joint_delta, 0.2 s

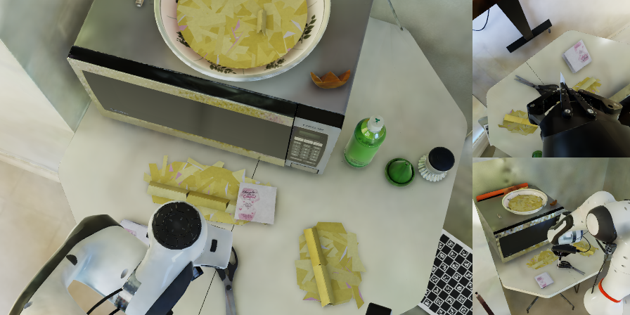R joints -28 8 23 -139 6 147 21, 489 -22 153, 0 13 -99, 54 84 11, 2. Camera 372 -212 1218, 31 14 -94, 38 -92 -2

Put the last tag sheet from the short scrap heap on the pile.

R484500530500574479363499
